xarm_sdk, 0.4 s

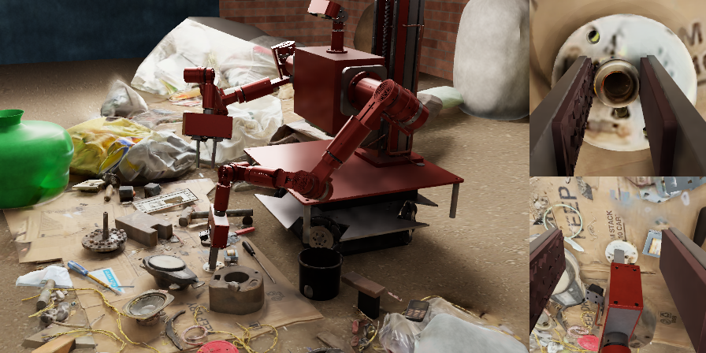R 418 -110 274, 17 31 -94, -98 1 -17, 45. L 463 111 22, 16 -4 -99, -18 -98 1, 21. Camera 866 1674 898, -33 -88 -34, -94 35 0
right.set_servo_cartesian([417.6, -109.7, 273.8, -169.4, 17.7, -87.6])
right.set_gripper_position(405)
left.set_servo_cartesian([462.9, 111.0, 22.3, 179.5, -9.3, -10.1])
left.set_gripper_position(190)

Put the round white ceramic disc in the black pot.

left.set_servo_cartesian([462.9, 110.2, 29.5, 179.0, -8.8, -10.1])
left.set_gripper_position(0)
